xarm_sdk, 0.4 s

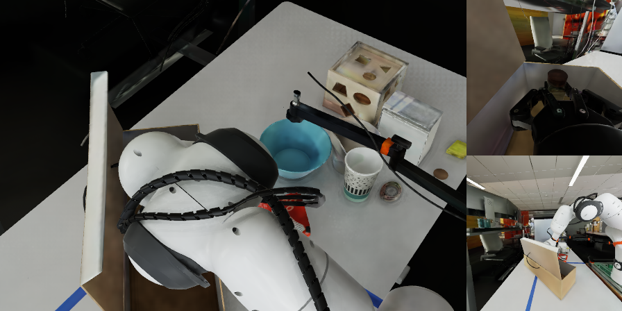R 691 -300 77, 74 -59 -31, -63 -78 -1, 45. Camera 3 344 1132, 39 -53 -76, -80 -59 0
arm.set_servo_cartesian([690.8, -299.7, 77.0, -178.6, -71.8, -40.1])
arm.set_gripper_position(436)

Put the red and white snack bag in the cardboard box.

arm.set_servo_cartesian([689.6, -299.3, 78.3, -179.5, -71.9, -39.3])
arm.set_gripper_position(702)
